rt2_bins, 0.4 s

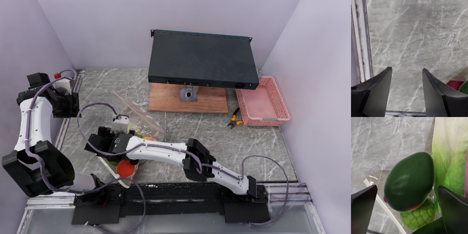R 203 251 99, 69 25 -68, 2 -95 -32, 86. L 306 423 168, 49 1 -87, 3 -100 0, 44. Camera -122 8 855, 52 -3 -86, -2 -100 2

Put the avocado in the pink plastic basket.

0 128 127 128 129 129 128 123 128 128 128 128 128 128 129
